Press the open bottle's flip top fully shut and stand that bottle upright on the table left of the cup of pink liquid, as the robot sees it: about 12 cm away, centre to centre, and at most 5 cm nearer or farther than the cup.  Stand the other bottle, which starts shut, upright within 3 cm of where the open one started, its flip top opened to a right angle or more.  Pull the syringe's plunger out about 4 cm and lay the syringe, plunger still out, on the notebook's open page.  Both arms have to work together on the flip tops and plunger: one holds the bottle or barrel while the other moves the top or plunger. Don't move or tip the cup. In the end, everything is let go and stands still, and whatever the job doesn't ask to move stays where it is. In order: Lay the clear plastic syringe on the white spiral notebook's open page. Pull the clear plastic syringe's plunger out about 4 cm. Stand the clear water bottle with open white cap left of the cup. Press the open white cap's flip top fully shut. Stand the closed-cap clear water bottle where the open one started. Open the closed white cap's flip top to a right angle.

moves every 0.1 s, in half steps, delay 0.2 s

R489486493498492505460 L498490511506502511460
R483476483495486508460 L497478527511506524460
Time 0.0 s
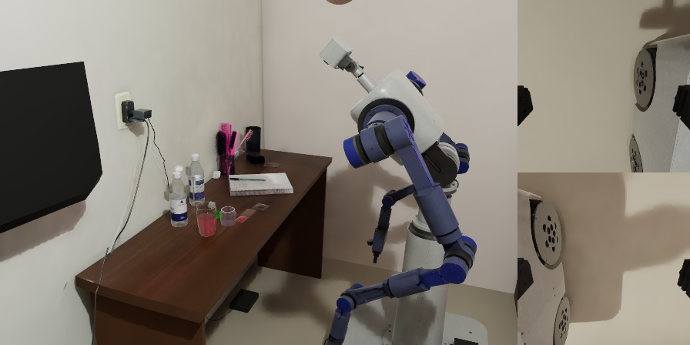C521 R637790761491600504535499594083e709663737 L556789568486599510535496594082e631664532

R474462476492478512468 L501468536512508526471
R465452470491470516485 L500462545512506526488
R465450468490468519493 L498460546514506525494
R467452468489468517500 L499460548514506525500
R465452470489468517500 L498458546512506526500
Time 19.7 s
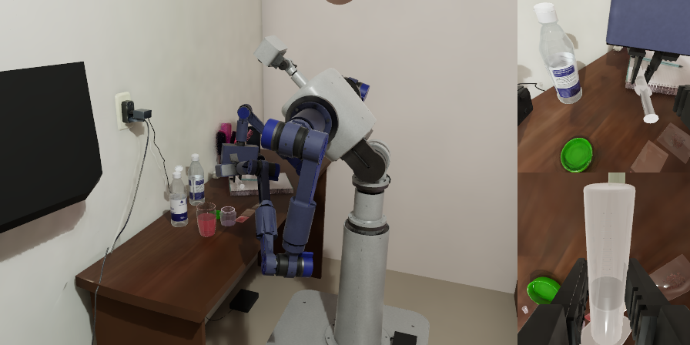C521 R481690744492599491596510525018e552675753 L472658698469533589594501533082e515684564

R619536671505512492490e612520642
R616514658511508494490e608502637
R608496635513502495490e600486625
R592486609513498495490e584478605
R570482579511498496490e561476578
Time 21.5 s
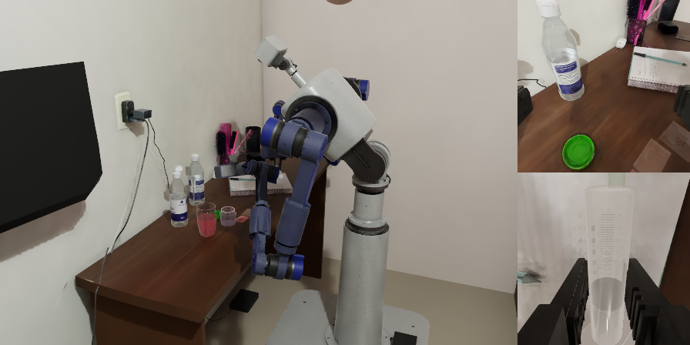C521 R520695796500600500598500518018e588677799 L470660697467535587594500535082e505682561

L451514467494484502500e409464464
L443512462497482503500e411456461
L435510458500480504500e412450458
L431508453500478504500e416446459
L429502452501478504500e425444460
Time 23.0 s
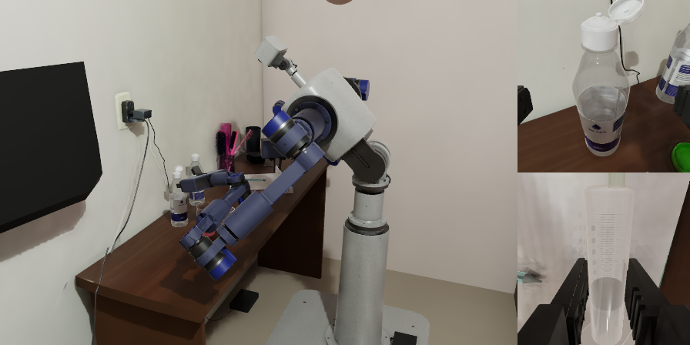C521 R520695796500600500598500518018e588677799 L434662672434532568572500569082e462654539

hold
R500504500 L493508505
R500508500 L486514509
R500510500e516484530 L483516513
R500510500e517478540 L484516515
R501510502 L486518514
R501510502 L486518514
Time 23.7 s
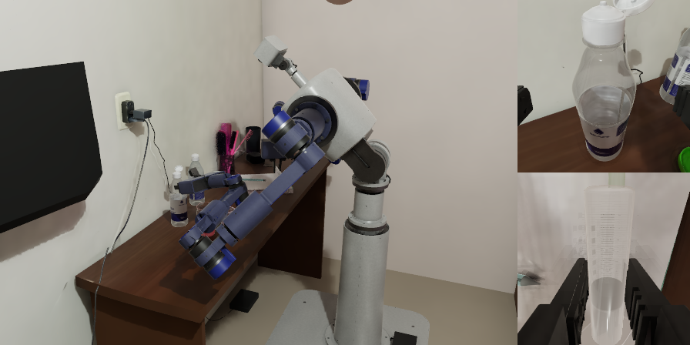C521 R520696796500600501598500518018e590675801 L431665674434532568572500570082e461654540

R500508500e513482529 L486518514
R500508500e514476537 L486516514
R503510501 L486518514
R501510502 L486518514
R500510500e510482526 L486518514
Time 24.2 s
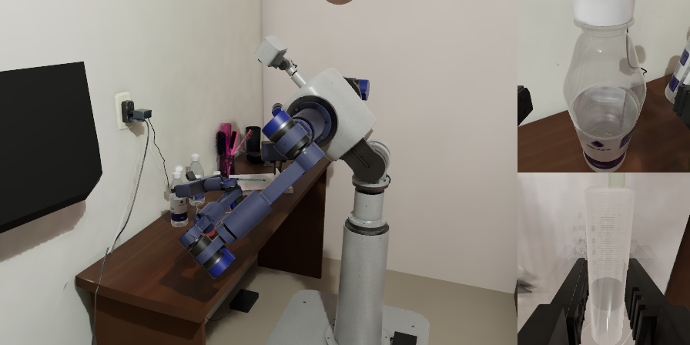C521 R520699796500600501598500518018e594671808 L428669678434532568572500570082e461654543

R502510499e512476532 L486518514
R503510501 L486518514
R501508502 L486516514
R500508500 L490514512
R500510500e507480525 L491512510
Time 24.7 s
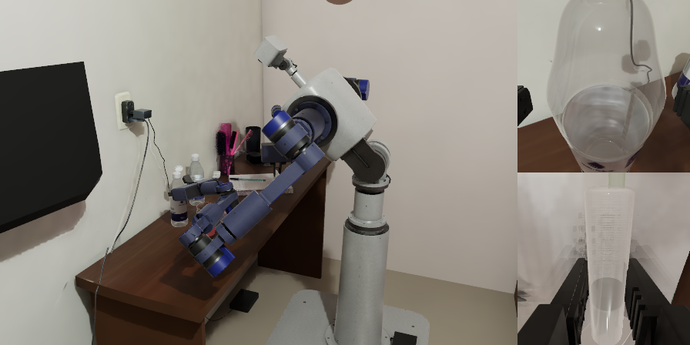C521 R520701796500600501598500518018e596668812 L423675682434532568572500570082e460655545

R500506500500500500520e505480526 L496506506500500500460
R503502501502500499520 L499502503500500500460
R500500500500500500513 L500500500500500500460
L500500500500500500460
L500500500500500500460
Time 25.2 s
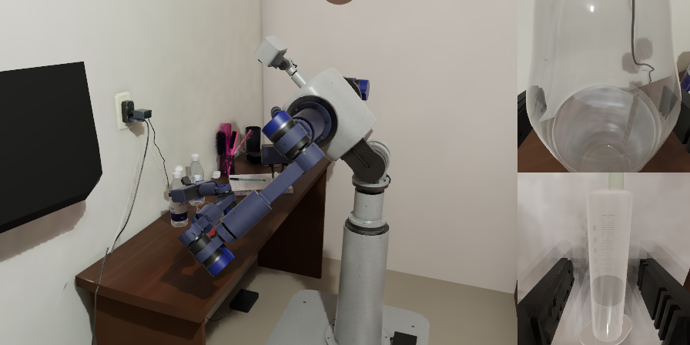C521 R520702796500600501598499518036e597666815 L423676683434532568572500569065e460655547

L500500500500500500460
R499476498 L500488500
R499452498 L500476500500504500490
R473440474504488505500 L500460500500508500490
R451436450506476511500e424472526 L498446501501510502490
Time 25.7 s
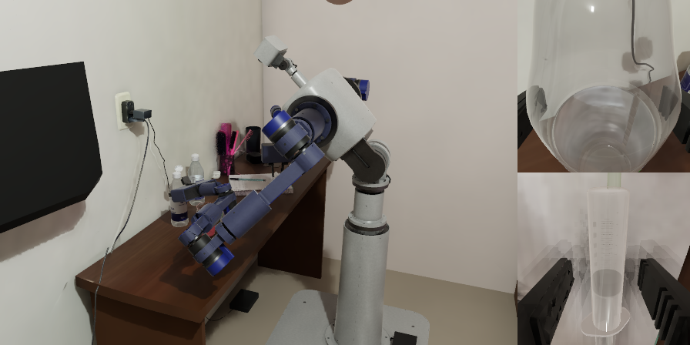C521 R520698796501600501598499518036e593665816 L423675683435533569573499569065e458654546

R440438437506470515500e418466527 L500442500501512502490
R438442438508468516500 L499442498500512500490
R437446436506468515464 L498442501500512500490
R437446436506468515464e415470500 L498442501501512502490
R440448437508468516477e417460508 L498442501501512502490
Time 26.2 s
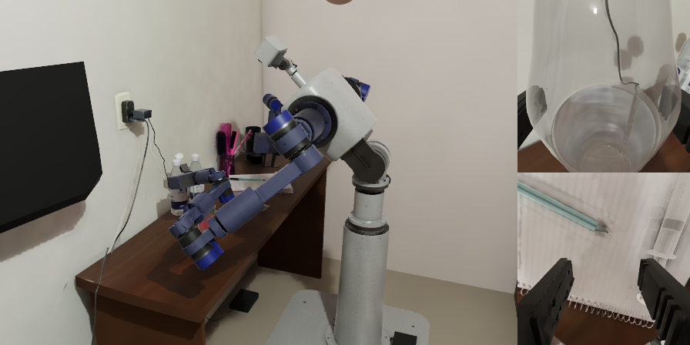C521 R507684783489599505591508540030e576660818 L423662683442533575579500561065e453646543

R441448441508466516494 L500442500500512500490
R443448440506468515500 L500440500500514500490
R445450439506468515500 L498440501501514502490
R446450441506468515500e431452498 L497440499501512502490
R446452441506468515500e435446503 L499442498500514500490
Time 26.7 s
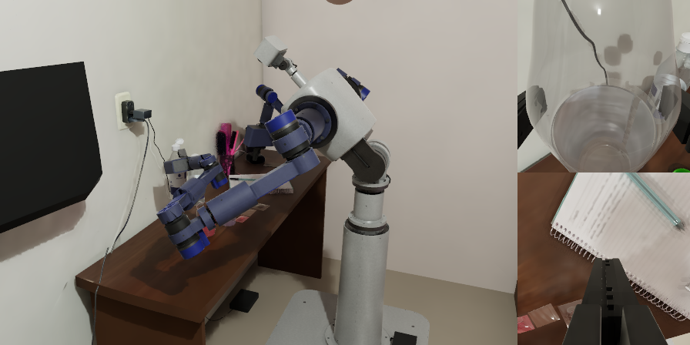C521 R492670766474596506573516566000e555654816 L423648684451533581586500551065e447635538

R455460455507474512500 L500452500500512500490
R467470463505480509500 L497460499501508502490
R482484481502490506500 L500480500
R493494494e496488508 L500492500
R500500500e499490509
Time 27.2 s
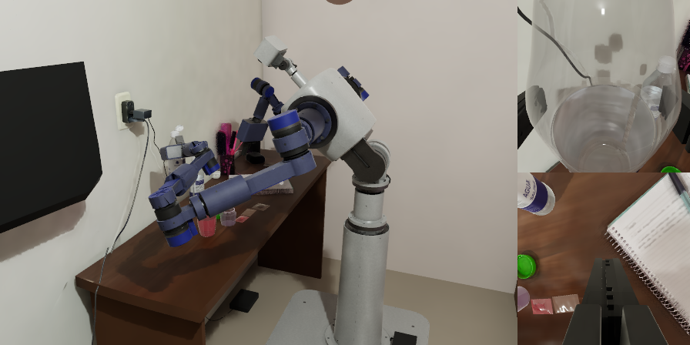C521 R481660754463593503554519582000e542645813 L423636683459532585590500543065e444624535

hold
hold
R486486484501492504500
R471474468503484507500
R453460449504474511500
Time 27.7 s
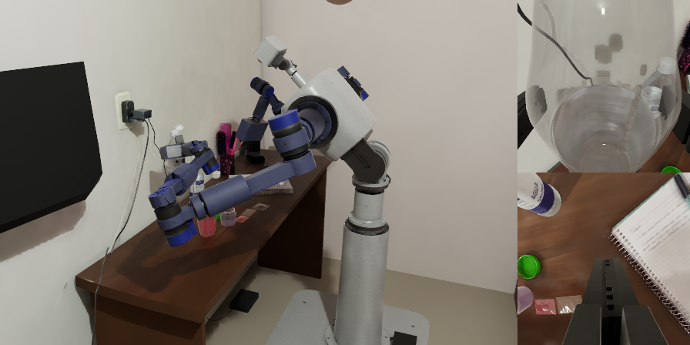C521 R480660753462592503552519583000e540643813 L423636683459532585590500543065e444624534

R445450437507468514500e442456477
R440444433508468516500e442452477
R439444433508466516500
R441444435506466517500
R441446435506466517500
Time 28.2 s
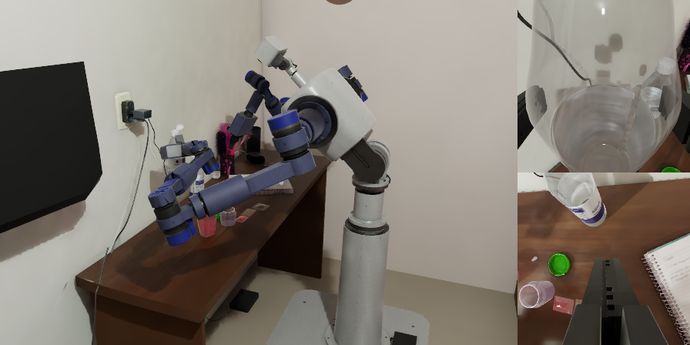C521 R468648739452588497527518594000e529635808 L423636683459532586590500543065e443624535

R441446435506466517500
R441446435506466515500
R443446434508466514500
R443446434508466516500
R442446432506466517500e470478460
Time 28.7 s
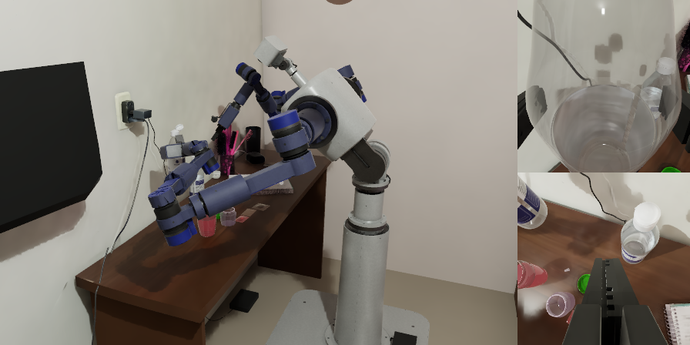C521 R450632720441579484490512599000e517626799 L423636683459532586590500543065e443624535

R440446433506466515500e471480457
R443446434506468515500
R443446434506468515500
R455458449504476511500
R469468463503482507500
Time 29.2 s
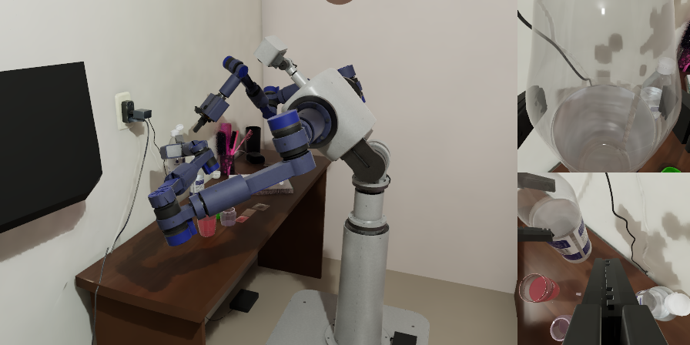C521 R436620704438573472461502592000e511619791 L423636683459532586590500543065e443624535

R486484480501490504500
R495494493
hold
hold
hold
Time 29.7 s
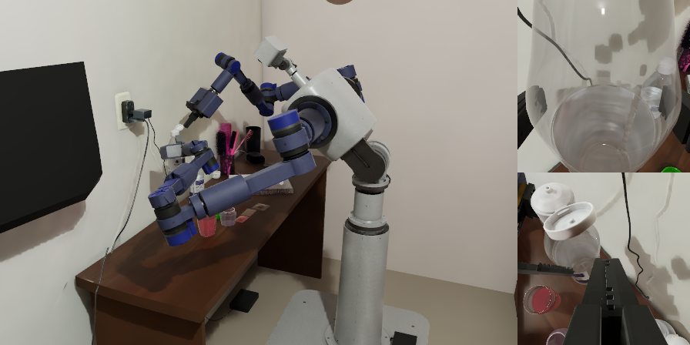C521 R431615698438571466451498587000e507615785 L423636683459532585590500543065e443624534

R496504491
R490506480
R488502474
R488500474
R491490476
R492480478
R489474476
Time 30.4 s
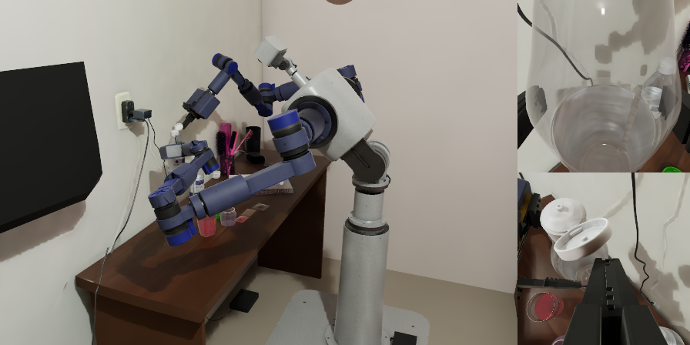C521 R428615693438571466451499587000e506614781 L423636683459532585590500543065e443624534

R488474474
R489480476
R490488480
R493494486
R493496486
